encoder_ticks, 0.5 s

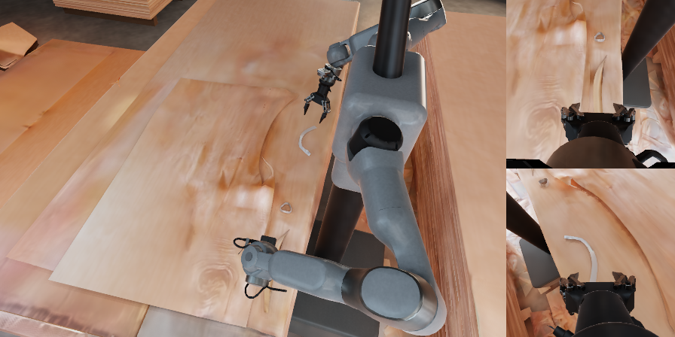R joints 27 -27 -95 109 20 -6 -49, 203 -441 67, 17 33 -93, 89 -46 0, 89. L joints 139 -16 -69 -115 -6 4 50, 195 349 68, 4 -40 -92, -100 -8 0, 89. Camera 93 829 1106, 20 -63 -75, -95 -30 0
2351,1745,966,3285,2272,1976,1494,89,3625,1860,1258,739,1982,2093,2616,89

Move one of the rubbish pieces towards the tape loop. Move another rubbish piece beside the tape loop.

2351,1745,966,3285,2272,1976,1494,88,3627,1864,1262,741,1980,2090,2614,87
